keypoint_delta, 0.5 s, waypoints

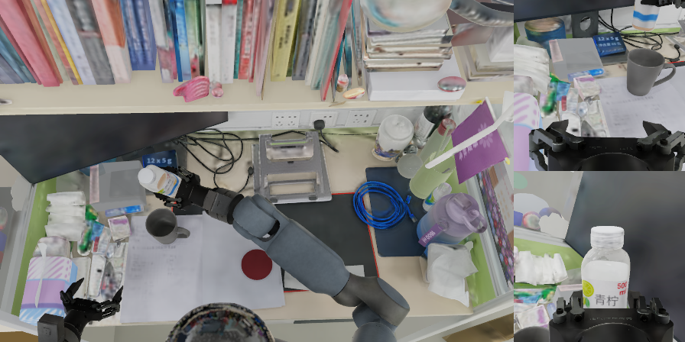R -251 1042 503, -85 28 45, 35 -35 87, 59. L -385 1156 270, 16 60 78, 98 -2 -19, 103. Camera 1260, 0 89 45, 100 0 0

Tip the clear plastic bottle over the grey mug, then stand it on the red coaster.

R501509497516489540480499464
